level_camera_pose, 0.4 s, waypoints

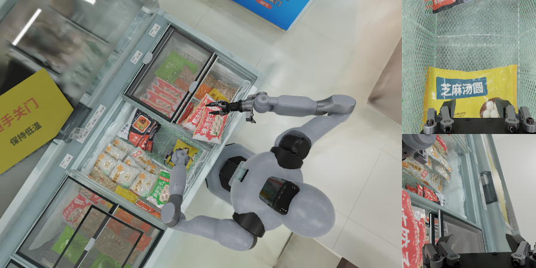R 58 1088 247, -96 29 -3, -28 -91 31, 80. L -158 1507 -5, -16 98 9, 49 0 87, 60. Camera 1627, 2 99 10, 100 -2 0
R514772312404529497472409531080 L460877249484598509549500587060

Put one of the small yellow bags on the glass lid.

R496778299405525483477404486080 L461892249484598509548500587060
